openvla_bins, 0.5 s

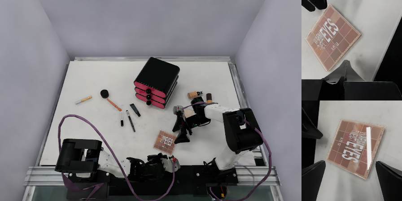R 126 179 952, -87 42 26, 0 -53 85, 82. L 55 275 915, 63 -22 74, 35 93 -3, 0. Camera 965, 0 -51 -86

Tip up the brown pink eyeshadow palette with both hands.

128 135 141 129 129 130 236 130 133 141 128 130 132 1
